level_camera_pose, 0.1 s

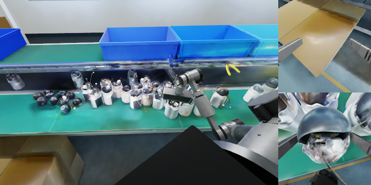R 232 642 628, 10 91 41, 97 0 -24, 92. L -620 803 124, -45 67 59, 82 4 58, 92. Base. Head -35 41. Camera 761, 0 66 76, 100 0 0
R558660407510591541597500476092 L345701281455567559582504558092 B500500500 E500500

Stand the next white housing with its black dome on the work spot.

R558661408510591541597500476092
